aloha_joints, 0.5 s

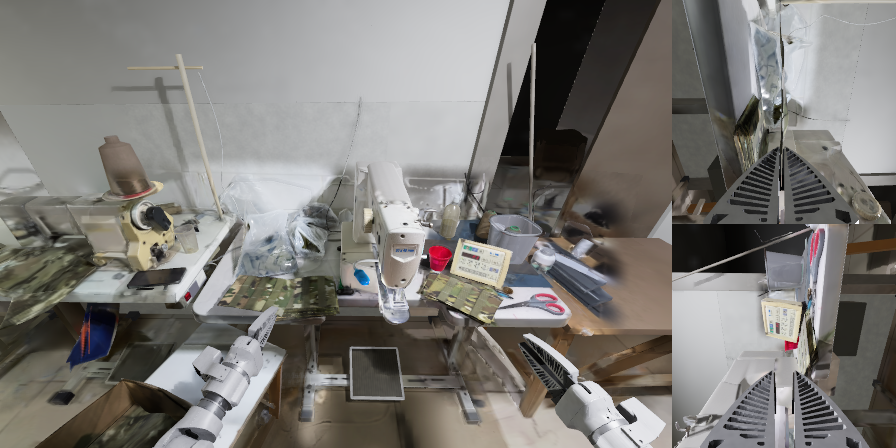R joints -73 -5 47 -86 84 -58 30, 453 -420 79, 98 20 -1, -1 0 -100, 22. L joints 58 52 44 -97 -137 -18 -37, 561 205 65, 96 -29 1, -1 0 100, 2. Base. Camera 41 23 646, 86 1 -50, 1 -100 -1
[1.009, 0.910, 0.763, -1.685, -2.398, -0.311, -0.645, 0.02, -1.273, -0.082, 0.827, -1.503, 1.468, -1.011, 0.527, 0.19, 0.000, 0.000, 0.000]

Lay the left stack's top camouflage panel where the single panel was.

[1.023, 0.937, 0.739, -1.652, -2.433, -0.278, -0.682, 0.00, -1.273, -0.082, 0.828, -1.503, 1.468, -1.011, 0.527, 0.20, 0.000, 0.000, -0.001]
